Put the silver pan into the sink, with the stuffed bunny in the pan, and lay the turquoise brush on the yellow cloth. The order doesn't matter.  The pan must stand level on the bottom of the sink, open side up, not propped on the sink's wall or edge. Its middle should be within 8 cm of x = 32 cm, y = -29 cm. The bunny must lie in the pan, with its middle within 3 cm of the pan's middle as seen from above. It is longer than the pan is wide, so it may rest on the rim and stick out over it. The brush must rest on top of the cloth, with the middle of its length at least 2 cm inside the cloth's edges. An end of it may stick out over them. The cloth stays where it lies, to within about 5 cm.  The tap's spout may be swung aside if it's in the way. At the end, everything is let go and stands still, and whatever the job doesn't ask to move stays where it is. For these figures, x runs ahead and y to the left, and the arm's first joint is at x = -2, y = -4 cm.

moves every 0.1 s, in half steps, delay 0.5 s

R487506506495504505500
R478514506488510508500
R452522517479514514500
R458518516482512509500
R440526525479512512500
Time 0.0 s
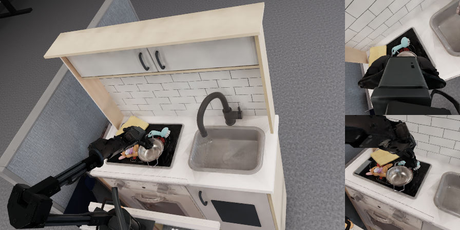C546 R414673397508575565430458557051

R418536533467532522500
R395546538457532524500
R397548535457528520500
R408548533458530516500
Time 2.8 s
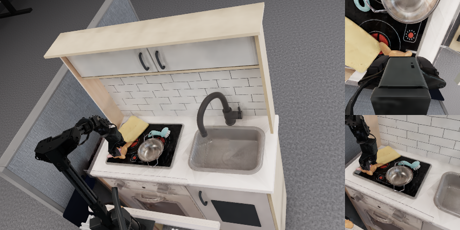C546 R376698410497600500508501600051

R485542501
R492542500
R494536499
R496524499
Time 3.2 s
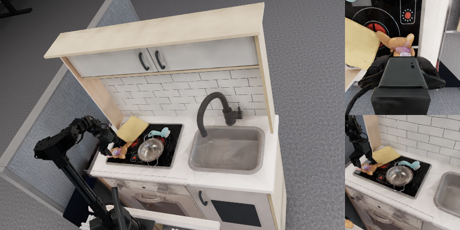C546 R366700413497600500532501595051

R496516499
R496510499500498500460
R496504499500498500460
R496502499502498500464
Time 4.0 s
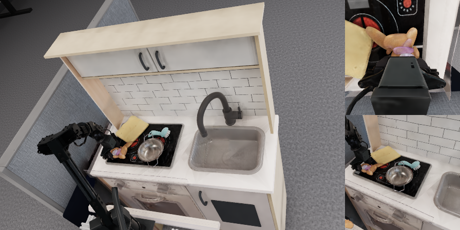C546 R365708414497600500533501594029

hold
hold
hold
hold
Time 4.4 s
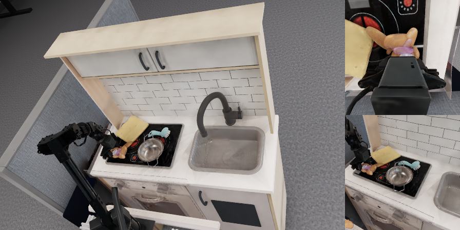C546 R364708415497600500533501594029

R500486500
R500470500
R504446499
R511428498
R535436497504490501490
R559456489504482501490
R589474481502482500490
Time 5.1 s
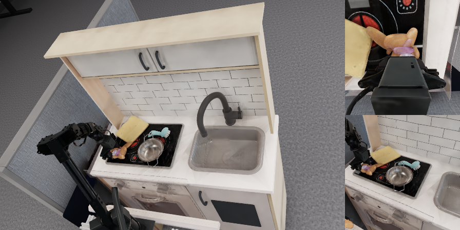C546 R365708413497600498533503594029

R607486472502478500490
R605490474502482500490
R596488478504486501490
R578490485504488501490
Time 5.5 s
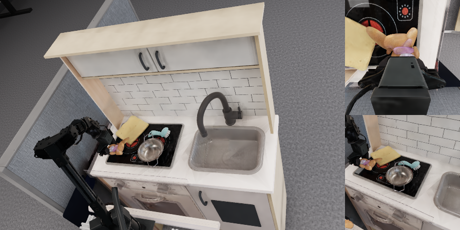C546 R369699412497600498525502597029

R568492487504492501490
R549500489504492501490
R536506493504492501490
R518514500502492500490
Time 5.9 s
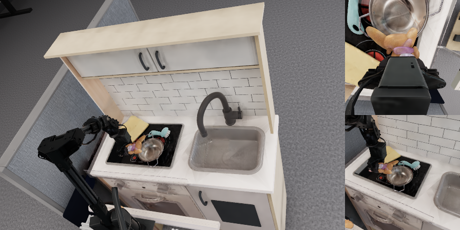C546 R389698406498600496507504600029

R508524500
R504520501
R502518498
R502508498
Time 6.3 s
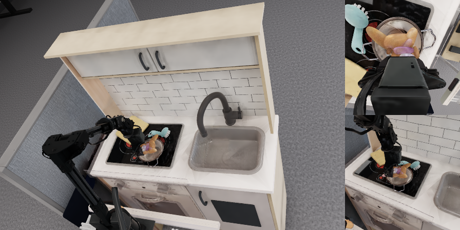C546 R400699404498600498499502600029

hold
hold
hold
hold
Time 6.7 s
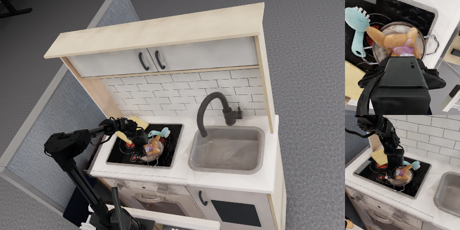C546 R400702404498600499498501600029

R502500500502498500515
R502500500500498500515
R502500498500500500512
hold
hold
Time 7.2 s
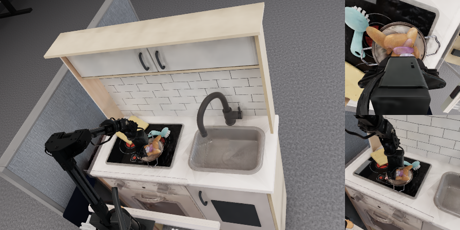C546 R400702404498600499498501600029

hold
hold
R500482500
R500464500
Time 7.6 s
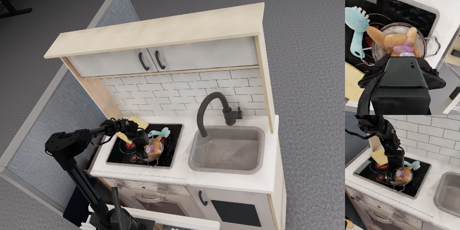C546 R401702404498600500497500600043

R503448496500504500500
R507436493502506500500
R509448498506520499500
R508470500507534497500
R510482492504542499500
R511486486502544500500
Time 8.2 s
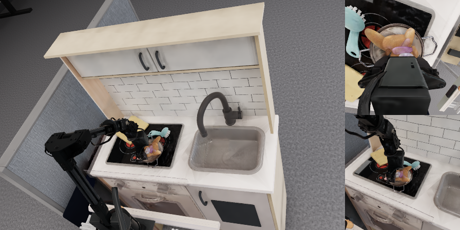C546 R400700401497600494498506600043

R517488477502556498505
R521492467500566498505
R523494466500568500500
R523496468502566498500
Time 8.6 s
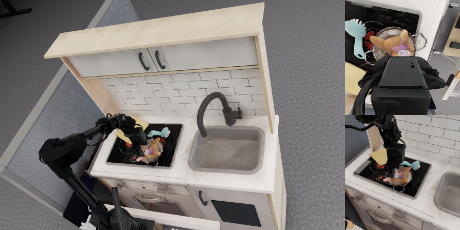C546 R402693401497600499522502598043

R518500473500556498500
R514500482500546498500
R508502489500536498500
R505502493502530498500
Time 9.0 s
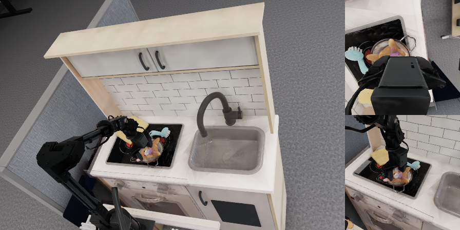C546 R405693395496600500565503576047

R505502495503530496500
R507504497503532496500
R504506499502530498500
R504506499500532498500
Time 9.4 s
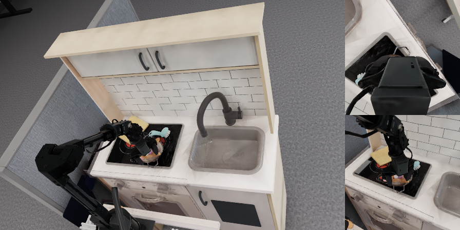C546 R407694392496600499584504554047

R502506500500526498500
R502506500502516498500
R502504500502508498500
hold
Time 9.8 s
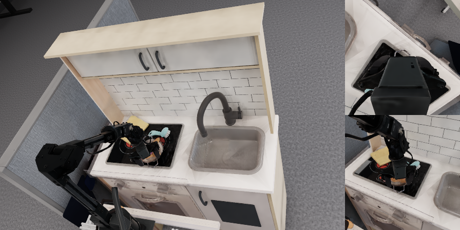C546 R407695391497600501594503534047

hold
hold
R497508504
R493518503
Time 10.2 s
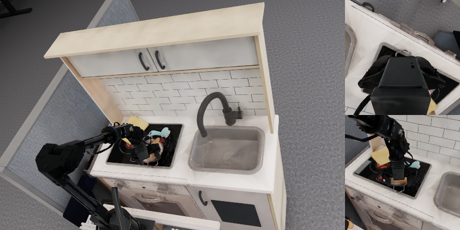C546 R407696392498600502598502522047

R492532500
R492540500
R492534498
R494528497
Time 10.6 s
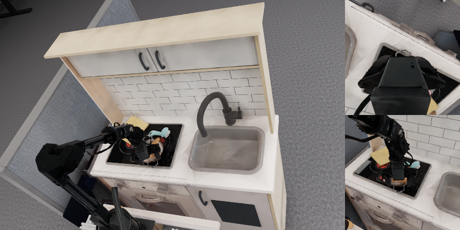C546 R408697392498600504598501520047

R496522497
R496518499
R496508501498498500460
R496504499498498500460
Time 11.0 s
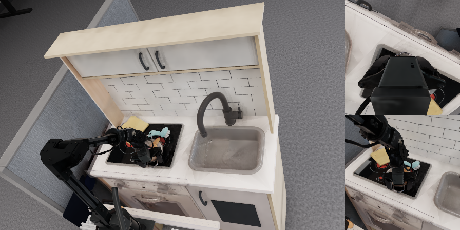C546 R407702392498600504598501520047

R496504499498498500467
R496504499498498502486
R496506499
R496502501
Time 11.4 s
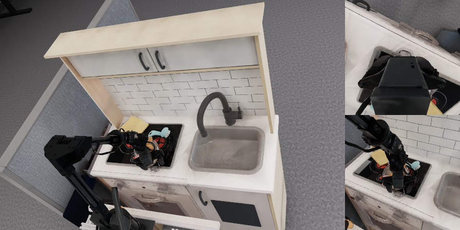C546 R407705392499600504598501519024

hold
hold
hold
hold
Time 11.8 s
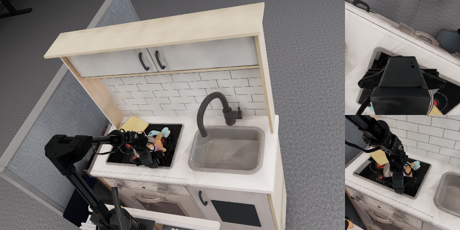C546 R407706392498600503598501519000

hold
hold
R500494502
R500488500
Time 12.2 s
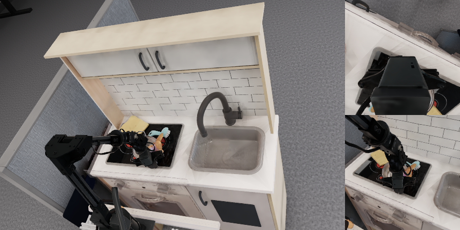C546 R407706392498600502598501520000

R502480500
R500476500
R500476502
R503472505
R503468505504500499514
R503464507504500499507
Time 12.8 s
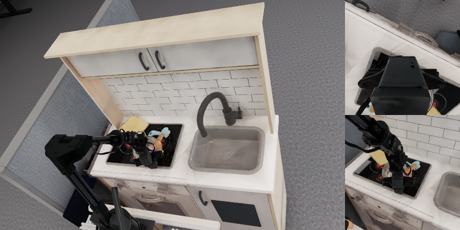C546 R406706391498600500598502520000

R501450516504500499521
R499436528504502499517
R495436546507502497530
R491444555506502499521
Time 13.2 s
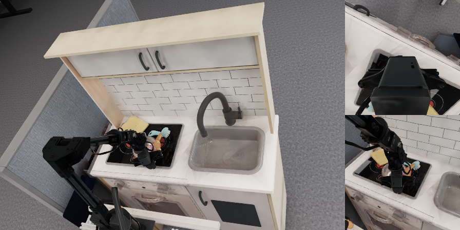C546 R406702390498600498598503521006

R492458543504502499517
R495472527502502498508
R498484512
R501490506
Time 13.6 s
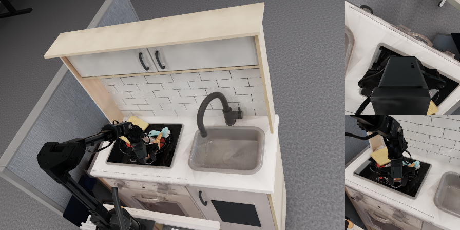C546 R406693395498600498598502522034

R502494502
R502494502
R502494500
R502492502
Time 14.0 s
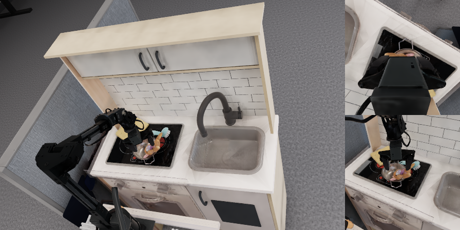C546 R404687401499600502597501523050

R500494502
hold
hold
hold
R502500502500492500500
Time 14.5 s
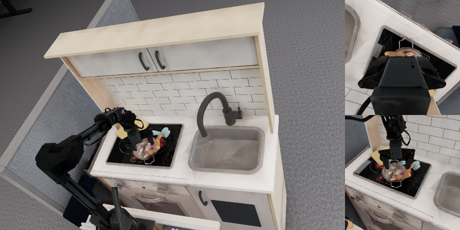C546 R405686401499600501598501522050

R505500507502482498500
R507502514501458496500
R510504522501440494500
R511508527502434492496
R511510527502430490500
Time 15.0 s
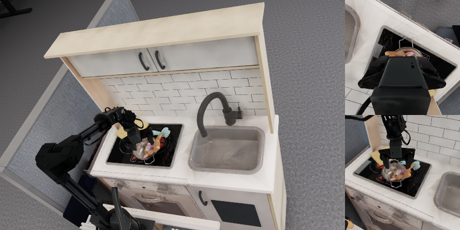C546 R405686401499600502597501524050

R511510527498428489495
R511508529498428491500
R512510531498428491500
R513510529496428489500
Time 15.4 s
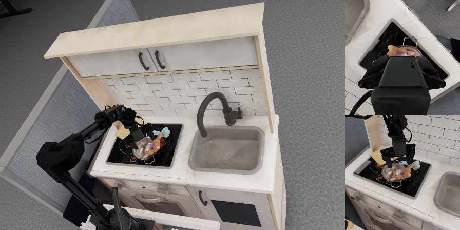C546 R406686404501600502583498556049

R511512525496434489495
R509514524496440491495
R508512520496446491500
R507514518496452491500
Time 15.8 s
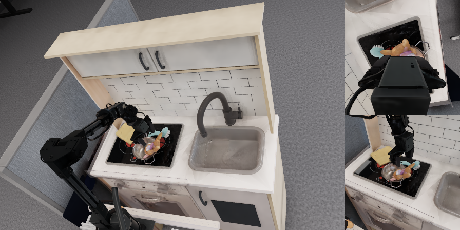C546 R409687408506600503542495591045

R504512513495456493500
R502512513495458493500
R502512511497462493500
R502512509497464493500
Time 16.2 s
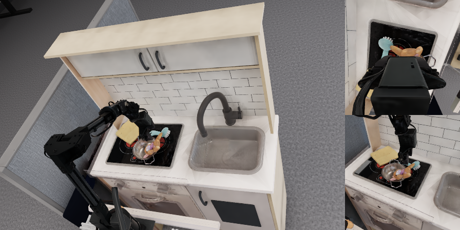C546 R412689413511599504494497600040

R503514507495464493500
R503514505493464493500
R499516504493462493500
R499516504493460493500
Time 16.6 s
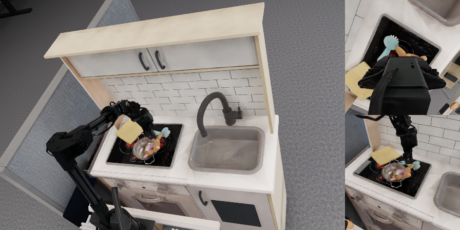C546 R412690414514599505469500595040

R500516502493462493500
R500520500493464493500
R500518498493472495500
R499516496494482497500
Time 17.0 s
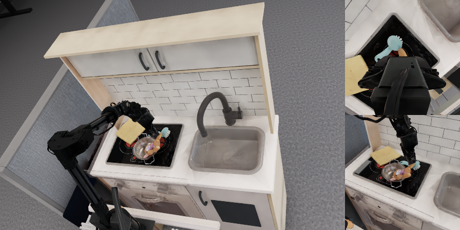C546 R414691416519598506444506582040

R499512496496490499500
R497510495498494500500
R498510498
R498510498
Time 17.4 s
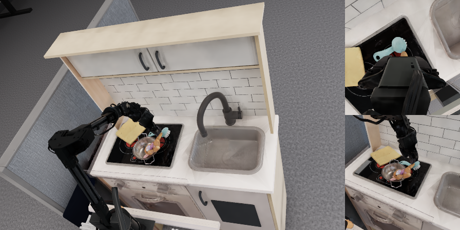C546 R414693417522597508428510569040

R498508498
R499506496
R500504498
hold
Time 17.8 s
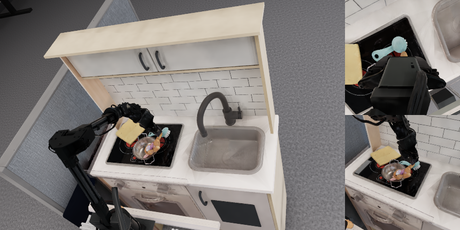C546 R414693417522597508427511567040

hold
hold
R504512501
R508526502
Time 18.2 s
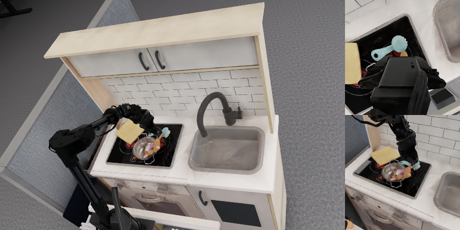C546 R414694417522597507426511566040

R510534500
R510534500
R511524498
R509518498
R507508497500504500460
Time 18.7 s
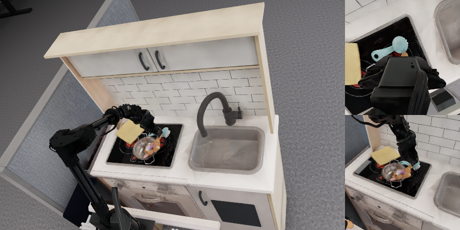C546 R414696417522597508425511565040

R505504497500504500460
R505502497500504500476
R504500499500504502492
R506498499500504500492
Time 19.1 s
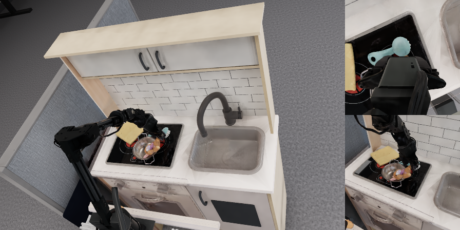C546 R415701418522597508424512564040

R504498499500504500492
hold
hold
hold
